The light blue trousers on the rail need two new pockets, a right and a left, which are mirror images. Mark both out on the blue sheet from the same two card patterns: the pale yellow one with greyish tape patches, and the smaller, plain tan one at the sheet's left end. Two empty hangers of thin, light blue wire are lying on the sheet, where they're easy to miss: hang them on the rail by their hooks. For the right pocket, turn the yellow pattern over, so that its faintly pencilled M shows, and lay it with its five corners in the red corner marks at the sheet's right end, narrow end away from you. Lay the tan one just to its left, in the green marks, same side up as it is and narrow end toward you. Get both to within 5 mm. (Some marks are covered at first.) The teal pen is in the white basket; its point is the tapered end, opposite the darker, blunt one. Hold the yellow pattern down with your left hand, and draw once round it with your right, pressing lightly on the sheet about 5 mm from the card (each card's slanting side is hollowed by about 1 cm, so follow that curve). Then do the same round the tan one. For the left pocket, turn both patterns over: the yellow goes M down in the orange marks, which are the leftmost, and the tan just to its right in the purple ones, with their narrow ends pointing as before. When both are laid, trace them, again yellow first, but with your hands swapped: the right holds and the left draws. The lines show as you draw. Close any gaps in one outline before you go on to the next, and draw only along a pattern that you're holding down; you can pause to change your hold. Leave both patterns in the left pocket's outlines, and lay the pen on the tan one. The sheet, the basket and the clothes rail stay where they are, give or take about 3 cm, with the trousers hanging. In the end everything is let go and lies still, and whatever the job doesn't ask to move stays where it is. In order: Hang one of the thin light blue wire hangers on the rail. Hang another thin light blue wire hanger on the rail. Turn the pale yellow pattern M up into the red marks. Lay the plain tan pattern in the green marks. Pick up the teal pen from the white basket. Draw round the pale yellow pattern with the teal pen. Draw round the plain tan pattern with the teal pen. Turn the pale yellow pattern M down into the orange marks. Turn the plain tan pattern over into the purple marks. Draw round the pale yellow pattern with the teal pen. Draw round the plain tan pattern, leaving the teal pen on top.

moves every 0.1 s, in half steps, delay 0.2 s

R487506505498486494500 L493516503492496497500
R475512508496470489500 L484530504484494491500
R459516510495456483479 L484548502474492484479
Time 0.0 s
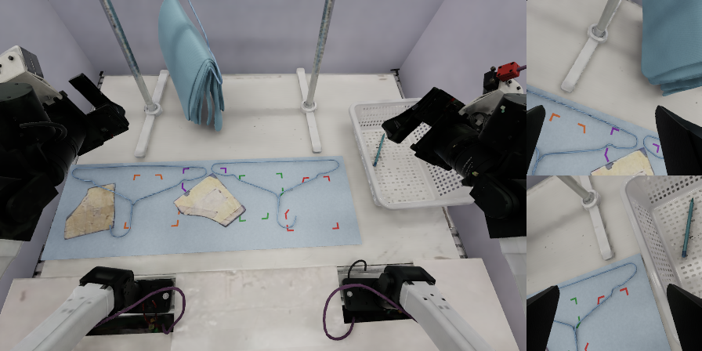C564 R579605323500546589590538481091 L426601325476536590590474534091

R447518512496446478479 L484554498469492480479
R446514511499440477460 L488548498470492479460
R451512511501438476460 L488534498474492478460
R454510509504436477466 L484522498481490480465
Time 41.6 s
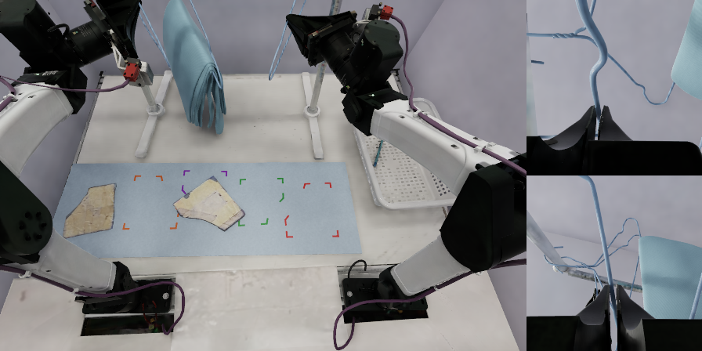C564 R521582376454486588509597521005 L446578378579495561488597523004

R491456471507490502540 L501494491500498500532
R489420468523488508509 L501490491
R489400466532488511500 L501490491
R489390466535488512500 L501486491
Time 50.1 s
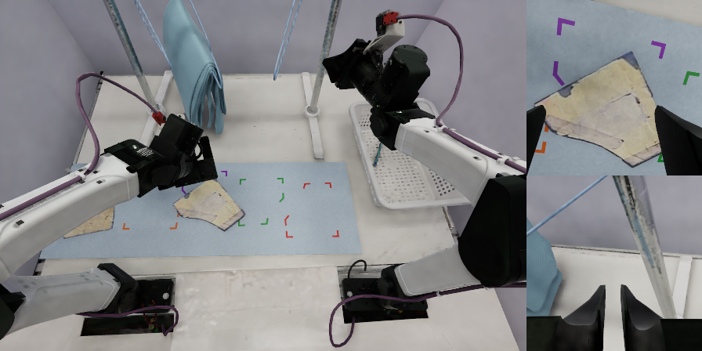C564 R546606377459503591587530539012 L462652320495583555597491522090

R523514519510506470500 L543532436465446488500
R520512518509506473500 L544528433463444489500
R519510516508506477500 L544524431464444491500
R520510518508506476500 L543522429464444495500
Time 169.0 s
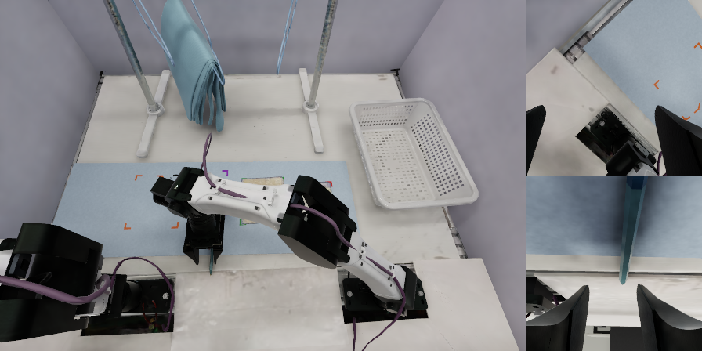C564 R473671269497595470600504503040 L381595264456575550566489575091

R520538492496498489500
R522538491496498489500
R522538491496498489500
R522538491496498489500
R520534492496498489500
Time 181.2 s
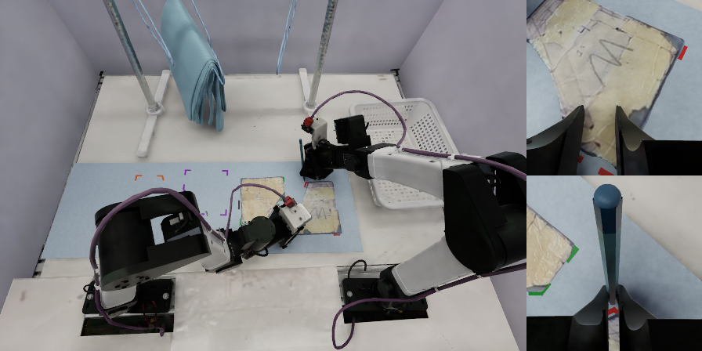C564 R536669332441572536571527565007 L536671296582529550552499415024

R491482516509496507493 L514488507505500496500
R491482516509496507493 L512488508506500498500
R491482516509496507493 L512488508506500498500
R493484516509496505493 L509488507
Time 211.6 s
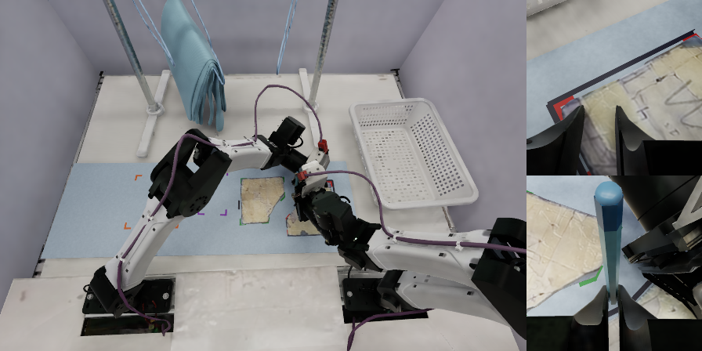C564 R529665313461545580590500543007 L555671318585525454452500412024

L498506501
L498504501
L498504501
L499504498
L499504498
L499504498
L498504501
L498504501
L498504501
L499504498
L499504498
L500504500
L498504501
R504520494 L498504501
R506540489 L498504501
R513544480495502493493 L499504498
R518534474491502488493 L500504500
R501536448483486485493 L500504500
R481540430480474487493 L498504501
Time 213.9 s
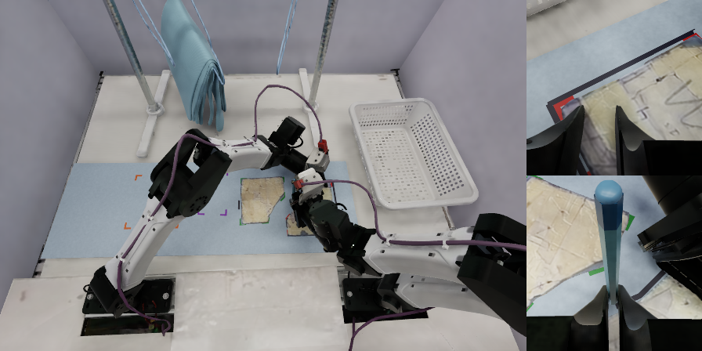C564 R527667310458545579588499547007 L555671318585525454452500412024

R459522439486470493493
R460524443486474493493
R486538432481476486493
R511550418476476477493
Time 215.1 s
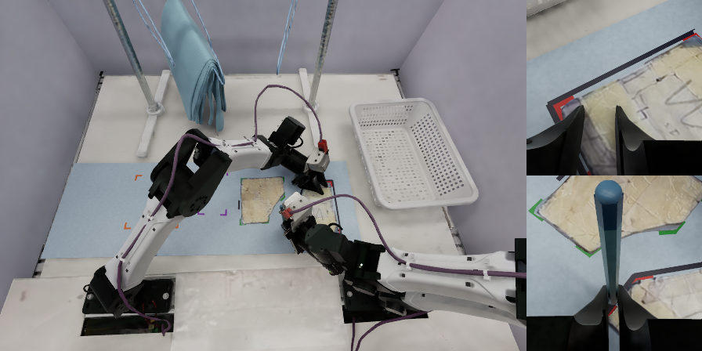C564 R521667292443551565574497567007 L555671318585525454452500412024

R577542476477506468493
R594552488476512466493
R604562485475514465494
R594558478476512466494
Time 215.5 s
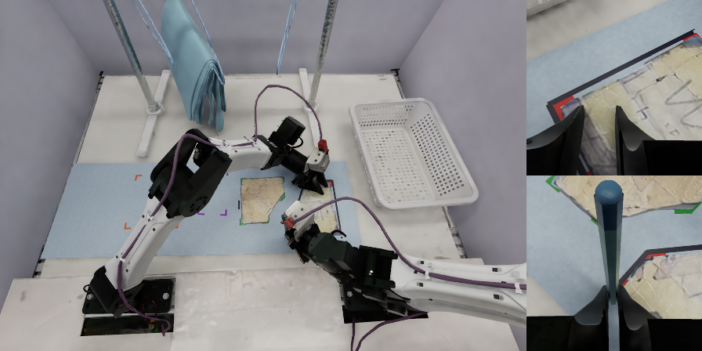C564 R524667287443556560571497570007 L555671318585525454452500412024

R590554473475510469494
R587546474476512471494
R580538475474512474494
R578536475475514475494
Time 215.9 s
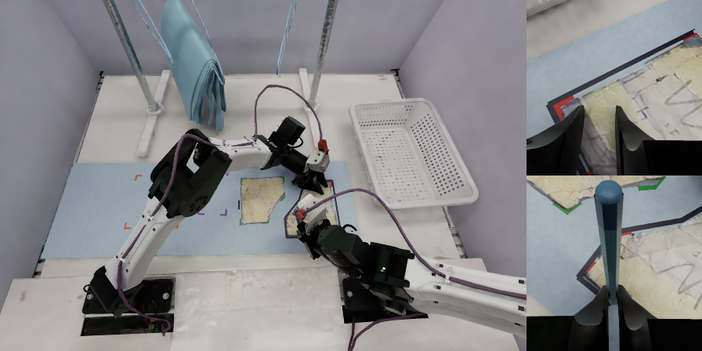C564 R532668289450561562576497565007 L555671318585525454452500412024

R578536474473514476494
R578534474471516477494
R575532472471516475494
R575532472470518478494
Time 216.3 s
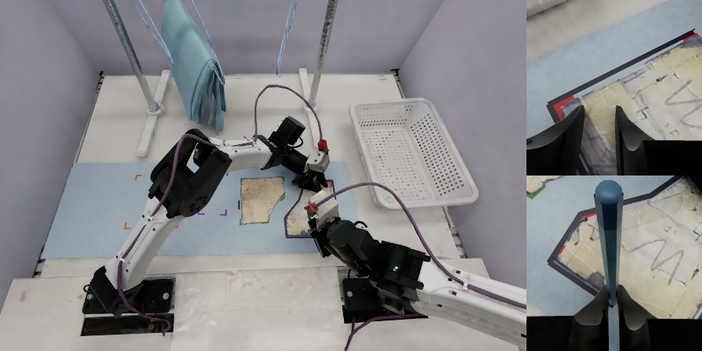C564 R540668289457565563582497558007 L555671318585525454452500412024

R573530471470518478494
R573528471470520479494
R570526470469520482494
R568524471470522484494
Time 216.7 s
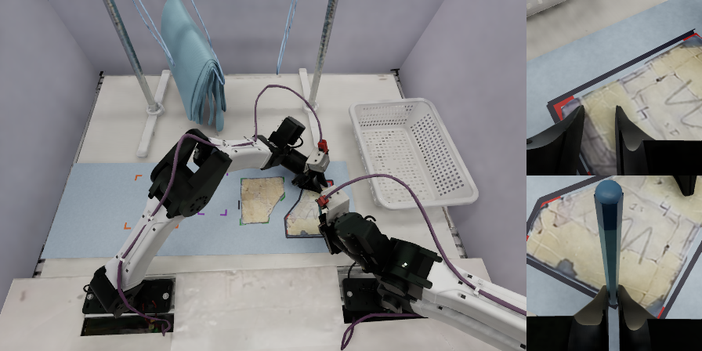C564 R548669290467570563587497549007 L555671318585525454452501412024

R569522473471524486494
R568522471473526487494
R569522468473528487494
R569520468477530490494
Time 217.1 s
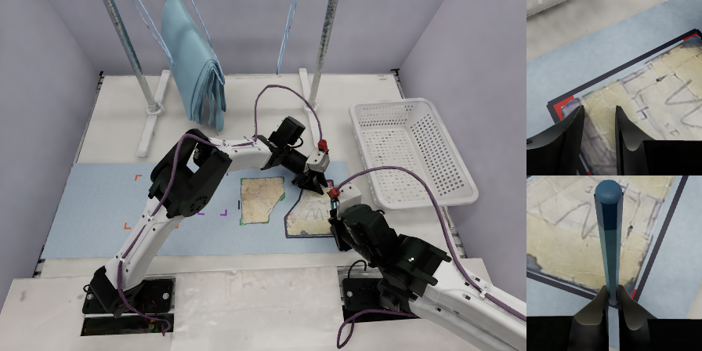C564 R555669291477575562592497538007 L555671318585525454452501412024

R572520469477532490494
R542502477483518496494
R514488481490502502494
R490476487495490504494
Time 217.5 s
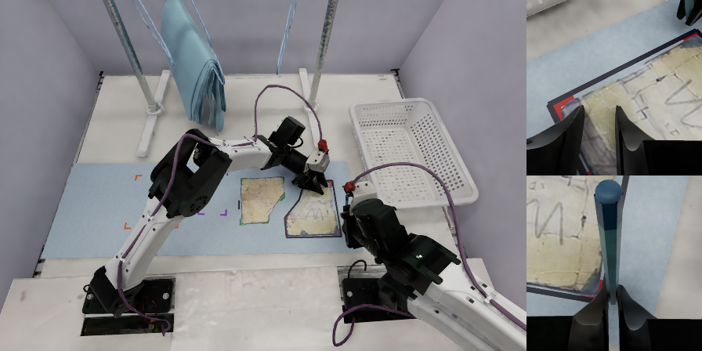C564 R564669292489578562598497521007 L555671318585525454452501412024

R486474491498488505494
R482472498500492504494 L503492503502500499500
R480468504502494506494 L504484505503500497500
R480466508505494507494 L507478506505500496500
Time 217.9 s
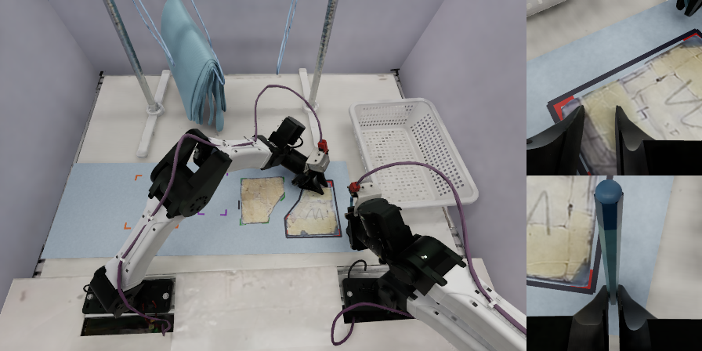C564 R566669290491580559598497520007 L555671318585525454452501412024

R480466510505496507494 L507474506506500493500
R482468509505498507494 L507468508508500493500
R481470507505498507494 L508462510510500492500
R482468509505498507494 L510460509510500492500
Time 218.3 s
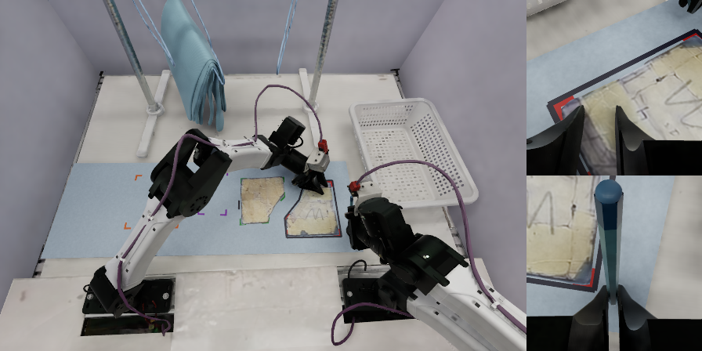C564 R566668290490580559598497520007 L555671318585525454452500412024

R484468508505500507494 L510458509510500492500
R487466510504500505494 L510454509510500492500
R485468510505500507494 L509454512510500492500
R486472508504500505494 L509454512510500492500
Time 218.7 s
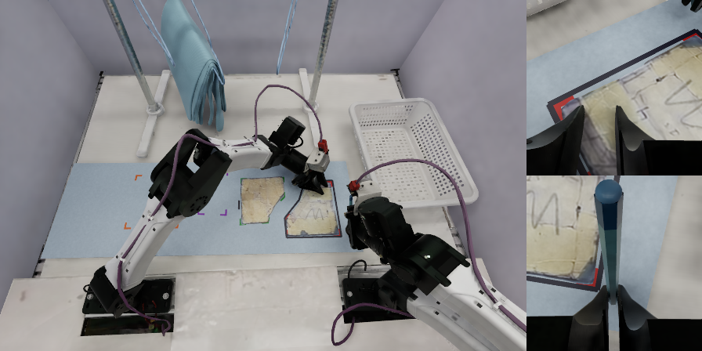C564 R565667290489580559598497521007 L555671318585525454452500412024

R488474507504500505494 L509454512510500492500
R488474507504500505494 L510454509510500492500
R488474509507502506494 L510454509510500492500
R488478509507502506494 L510456509509500490500
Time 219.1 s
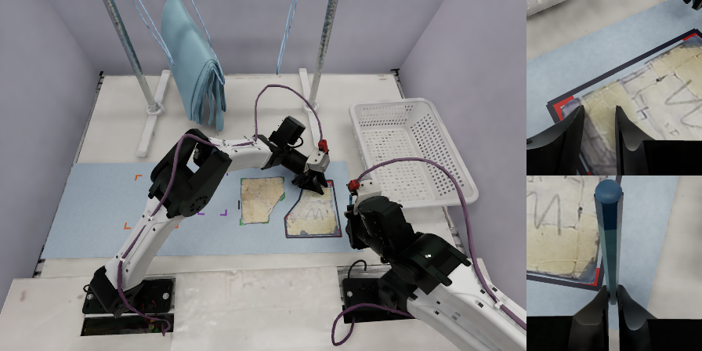C564 R565666290489580559598497521007 L555671318585526453452500412024

R493488505 L509456512509500490500
L509458512509500490500
L509458507507500491500
L509464505507502491500
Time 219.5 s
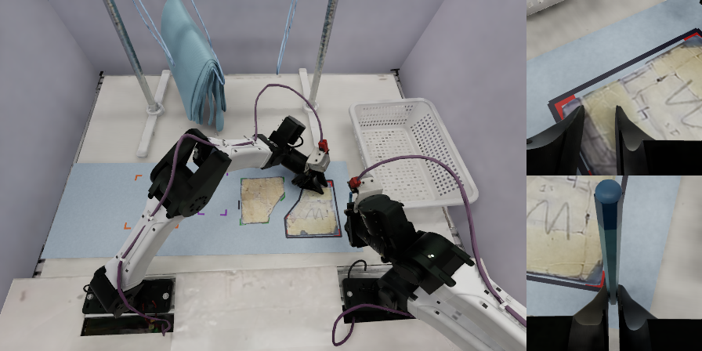C564 R563664291488579561598499521007 L554671318585526454452500412024

L508476503503502492500
L503492503
L502500499
L501502497
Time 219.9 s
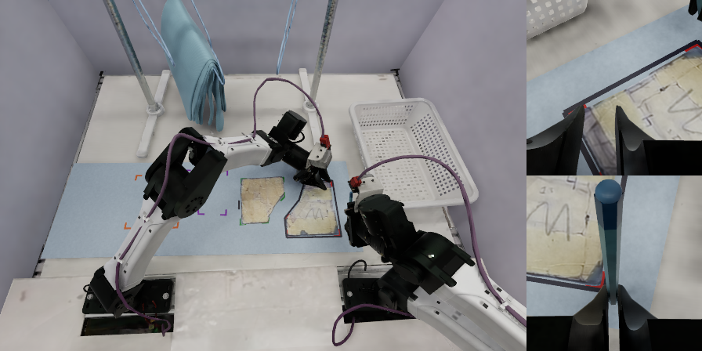C564 R563663291488578561598499520007 L555666319586525455453505412024

L500504496
L500504496
L500506494
L500506494
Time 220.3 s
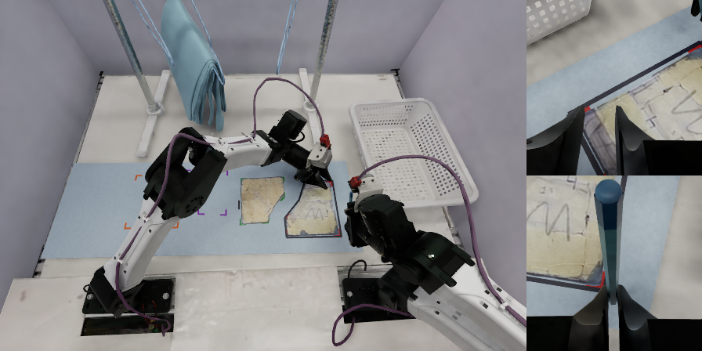C564 R563663291488578561598499520007 L556665320586525456453507412024

L499508496
L499508498
L499508498
L499510498
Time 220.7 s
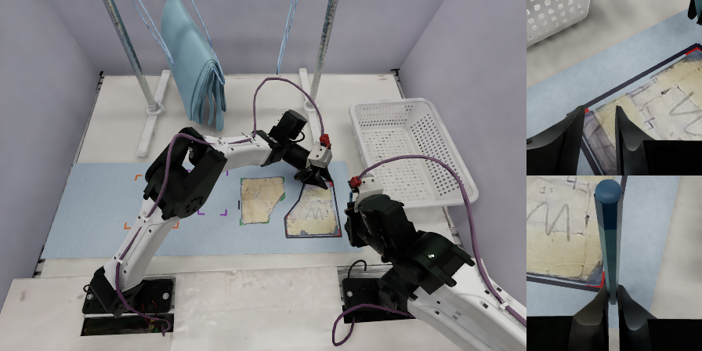C564 R563663291488578561598499520007 L556665319586524455452506412024

L497510499
L498510501
L497510499
R473494513505492502494 L486506503500498504500
R446488528511486506494 L474502506498498507500
R426480540515482511494 L464496508499498509500
R414466554524486516494 L454500508498498512500
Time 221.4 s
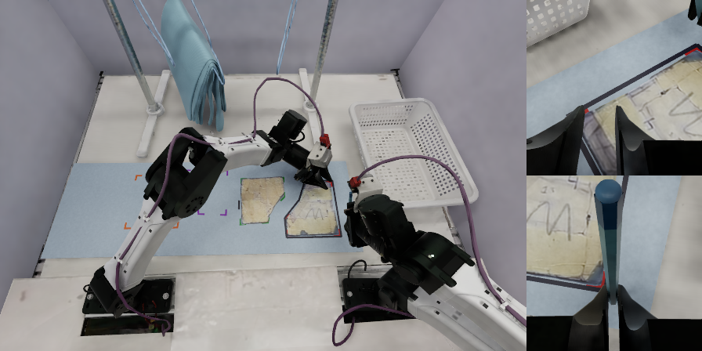C564 R562663291487578561597499523007 L556665319586524455452506412024

R409452564531490524494 L445498507500500511500
R404440568537492528494 L441496504500500511500
R420444560533496528494 L452490498501502508500
R418448554532494526494 L454482497503502507500
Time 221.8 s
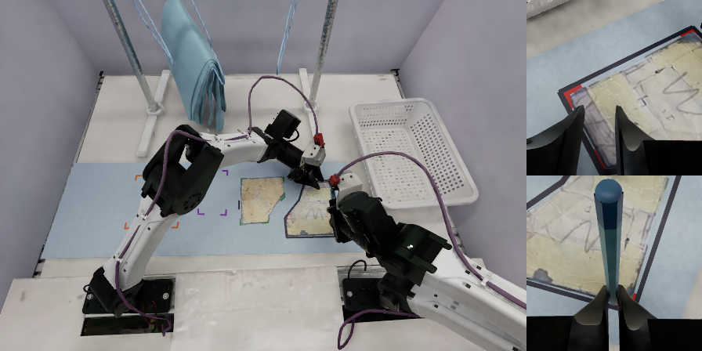C564 R552663295479575562594499533007 L550668321585527455453500412024

R412452550530490527494 L454478497503502507500
R401452548531486524494 L451474500505500507500
R414454543529488523494 L456472502504500505500
R409450542530488521494 L454474503507500506500
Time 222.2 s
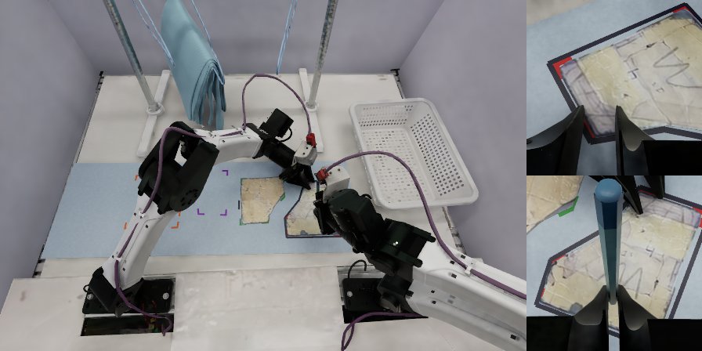C564 R541660301470566568592503538007 L544670321584531454453497412024

R405450542530488521494 L452478499506500509500
R396452541529486519494 L449480496506500510500
R413458535526488516494 L455478496508500510500
R413456535526488518494 L451476496511500511500
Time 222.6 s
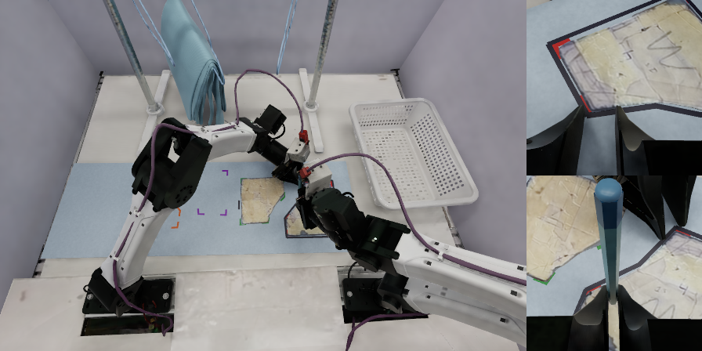C564 R529658304461559571589504545007 L539670323583533455454496411024

R410456533528488517494 L445476492511500513500
R401460533528486517494 L439480488510502515500
R397464532528484517494 L434478485510502515500
R396462535529484519494 L429476483512504515500
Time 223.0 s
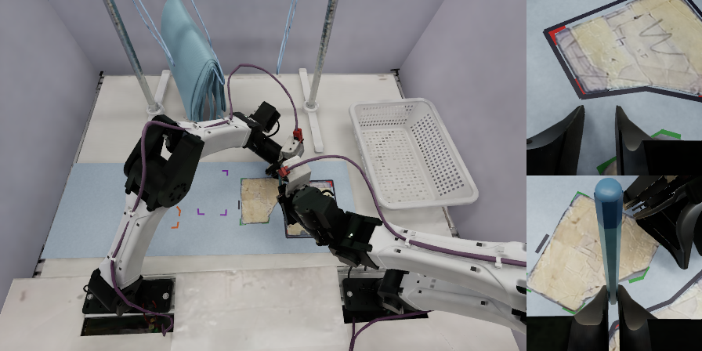C564 R516656308454552572586503552007 L534668324582536456454496411024

R396460537530484521494 L428476477513506516500
R394462537530484522494 L428474475512506515500
R394462537531484524494 L427474473512508515500
R398462536529484525494 L428476470510508513500
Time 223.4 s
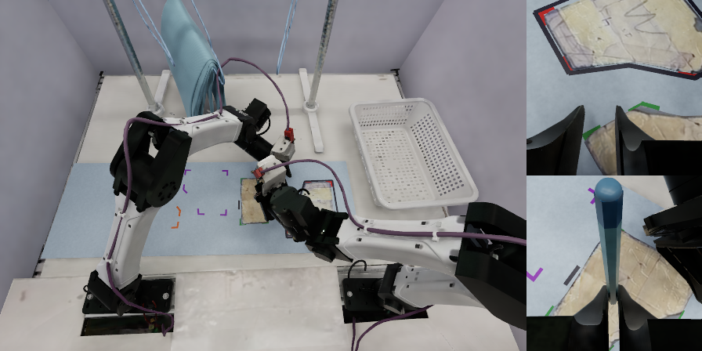C564 R503657311447544573581501558007 L527666323580541457453498412024

R424460526523486521494 L443482475509506512500
R450476515515490516494 L462498481506504509500
R470494505508492510494 L479510485503502507500
R477514503504492505494 L485516489502500506500
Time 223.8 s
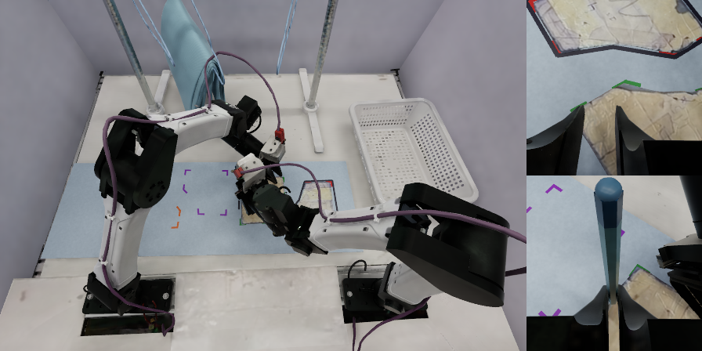C564 R491657316442535574578500562007 L520663322579544457452500412024

R482524498502494499494 L488518492
R482514498503494501494 L488520492
R483500500504494505494 L488522492
R484494502505494507494 L487528490500498506500
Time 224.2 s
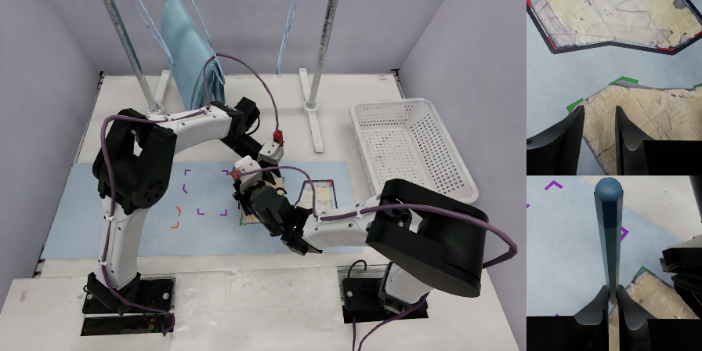C564 R490662316442536573578499563007 L519664322579545457452501413024

R486496503506494509494 L487534488498498507500
R486498501505494507494 L486538486497498508500
R487500501505494507494 L487534490497500508500
R489500500505494507494 L487536488497500508500
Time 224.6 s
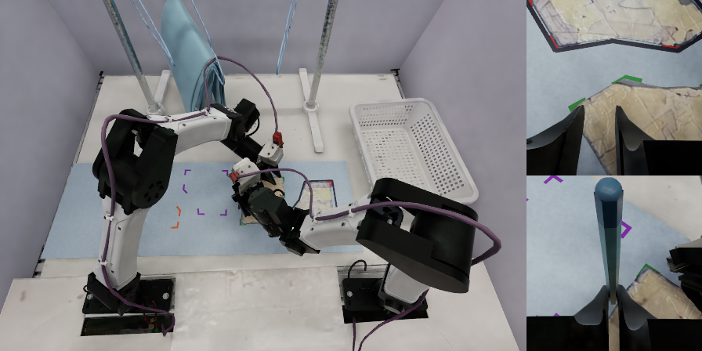C564 R489664316442536573578499563007 L520665322579545458452503412024

R489494500505494507494 L486534486495500509500
R491492499505494507494 L486528486495500509500
R493490498504494505494 L483522485497500508500
R493490498504494505494 L485522484497500508500
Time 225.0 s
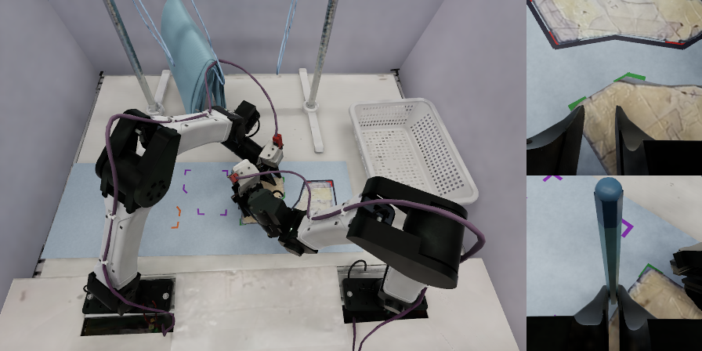C564 R489665317442535573578499563007 L520668323579544458452503412024

R493492498504494505494 L485522484495500509500
R493492498504494505494 L485520484495500509500
R495494498503496503494 L486518486497500508500
L487514490497500508500
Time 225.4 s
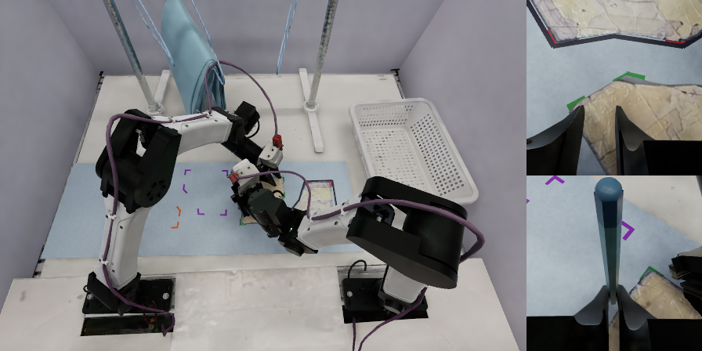C564 R488664317440534573577499563007 L520668322579545458452503412024

R504502499 L491508493
R504506499 L497502497
R506508498 L499500498
R506508498 L500498500
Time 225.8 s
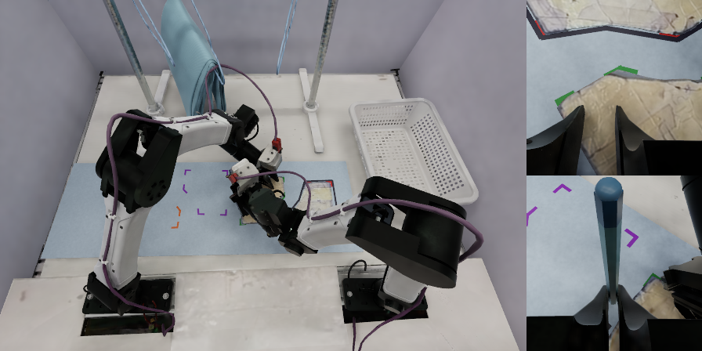C564 R487663317439532572576500565007 L518670321578546458452501412024

R506508498
R506506500
R504504499
R502504499 L503496501
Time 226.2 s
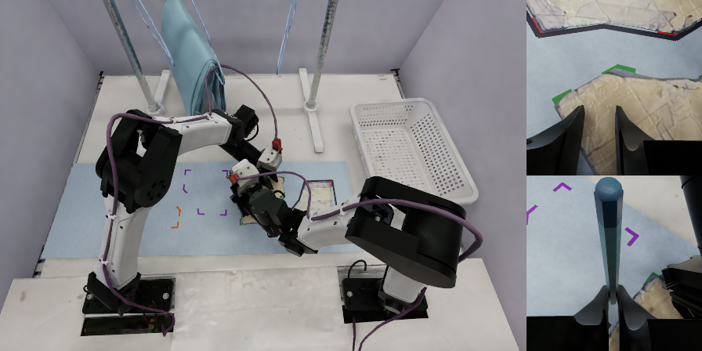C564 R487664317439532572576500565007 L518671321577547458452500412024

L503496503
L501496504
L501496504
L501496504
L503496501
L503496503
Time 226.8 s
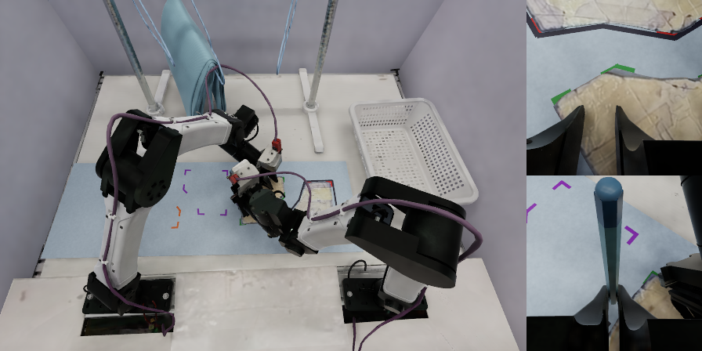C564 R487664317439532572576499565007 L518671321577547457452500412024

L503496501
L501498504
L503498501
L501502502
L500506500498500501500
L500510500
L499514498497500503500
L499512498
L499510498
L499506498
L497508499
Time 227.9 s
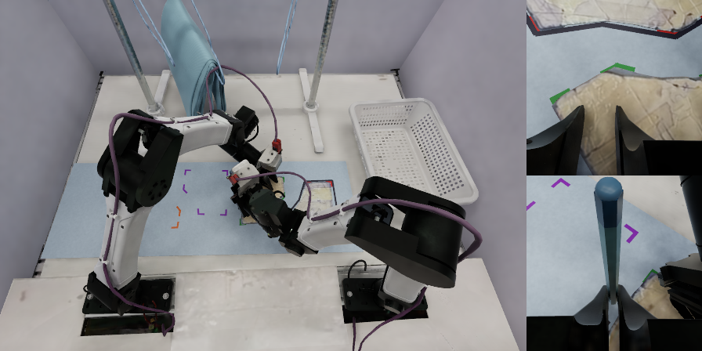C564 R487664316439533572576499565007 L518671321577547457452499412024

L497508499
L498508501
L497508499
L497506499
L497506499
L499506498
L497506499
L497506499
L498506501
L497506499
L499506498
L497506499
L499506498
L497506499
L497506499
L497506499
L497506499
R502518495 L497506499
R504540490 L497506499
R516546481495500493494 L499506498
R529540471493500488494 L499506498
R527534448490492487494 L497506499
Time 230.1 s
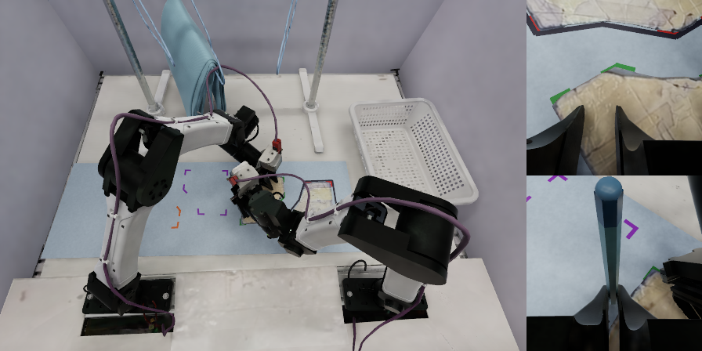C564 R487666317439532573577499564007 L518672321577547457452499412024

R521530427489484489494 L497506499
R518530420490482491494 L497506499
R518530422490482491494 L497506499
R519528428490484491494 L497506499
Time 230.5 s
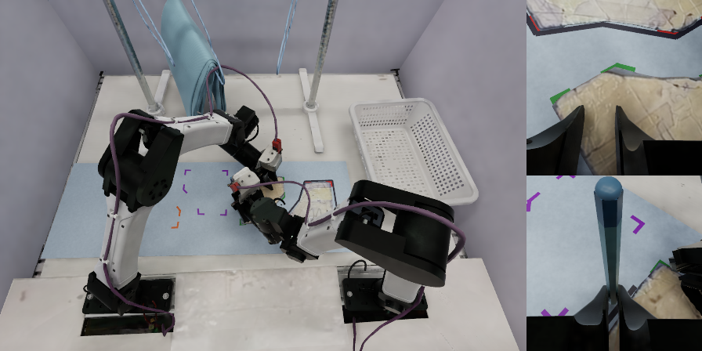C564 R487666312438531572575499566007 L518672321577547457452499412024

R520528430490484491494 L497504499
R521526429490482491494 L497506499
R520526432490482491494 L497506499
R520526432492482490494 L497506499
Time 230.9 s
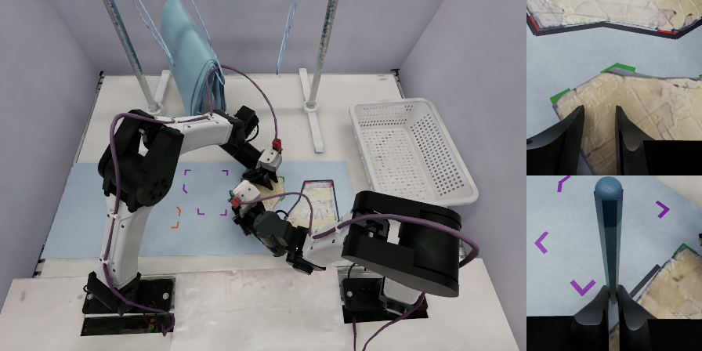C564 R487666304433531567570499571007 L518672321577547457452499412024

R520526432492482490494 L497504499
R520524430492484490494 L497506499
R521524429492484490494 L497506499
R548528464493498488494 L497506499
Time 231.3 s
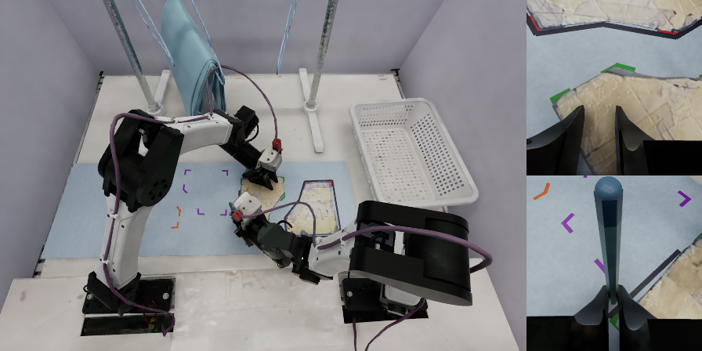C564 R487666296428531562565499576007 L518672321577547457452499412024

R574530501494510485494 L497506499
R576530517494514485494 L499506498
R578536517493514483494 L497506499
R577540510493512481494 L497506499
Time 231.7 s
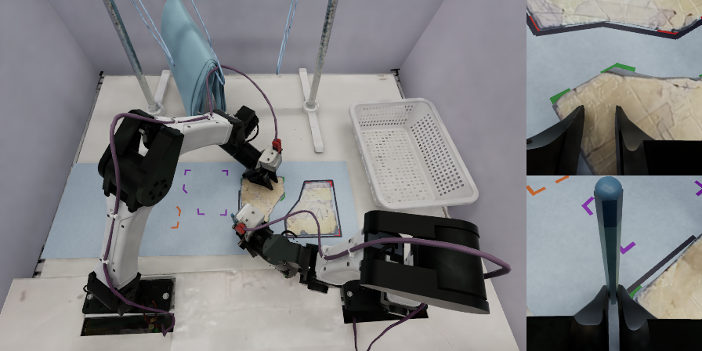C564 R490666291426532560562498578007 L518672321577547457452499412024

R584544506489512478494 L497506499
R589548503489512477494 L497504499
R589548501488514475494 L497506499
R588550500488512475494 L497506499
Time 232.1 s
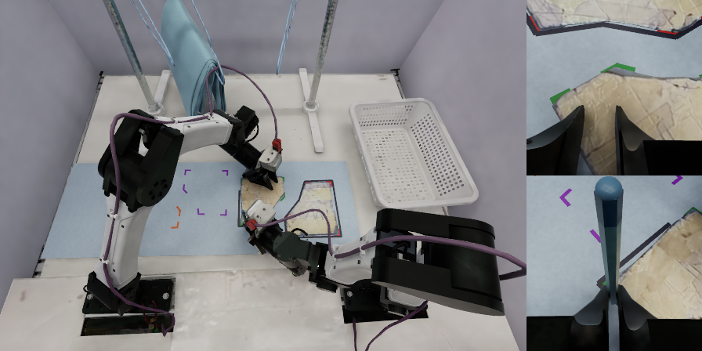C564 R496666293429532563566498575007 L518672321577547457452499412024

R587550498487512473494 L497506499
R590550499485514474494 L497506499
R591550496485514474494 L497504499
R591550496486514475494 L497506499
